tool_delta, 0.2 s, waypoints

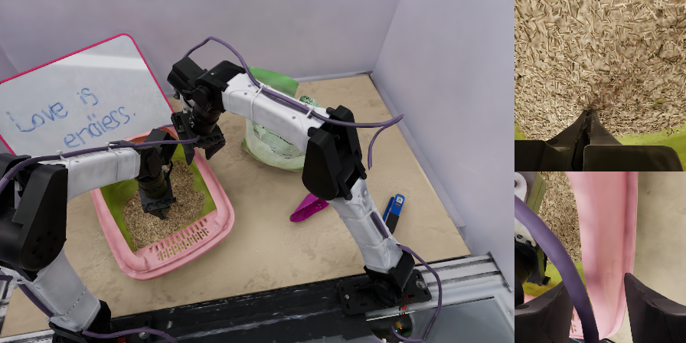R -147 602 464, -39 91 16, 82 26 50, 46. L -248 725 369, -14 98 17, 95 8 29, 0. Camera 749, 0 82 57, 100 0 0

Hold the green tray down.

R491503522497498499499 L491496516501498502500
